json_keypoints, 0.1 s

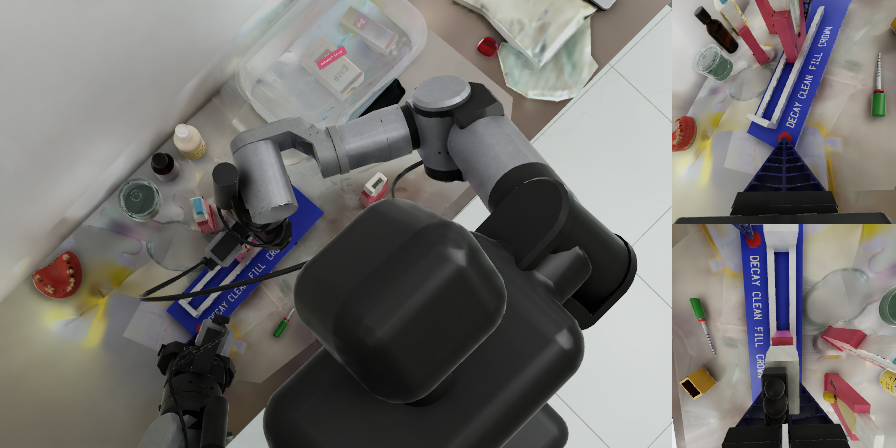R 331 -11 47, -2 23 -97, 100 8 0, 7. L 274 168 28, 51 -44 -73, -83 -46 -30, 0. Camera 55 67 1439, 14 -13 -98, -69 -72 0
{"right": {"points": [333.2, -38.7, 163.7, 317.0, -11.7, 47.1, 344.3, -9.4, 47.1]}, "left": {"points": [212.0, 221.8, 116.2, 265.3, 163.8, 25.0, 282.0, 173.0, 31.1]}}

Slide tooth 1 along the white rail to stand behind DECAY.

{"right": {"points": [331.2, -9.3, 162.5, 314.9, 18.7, 46.1, 342.5, 20.8, 46.1]}, "left": {"points": [210.8, 223.1, 113.9, 263.5, 165.9, 22.0, 280.2, 175.1, 28.0]}}
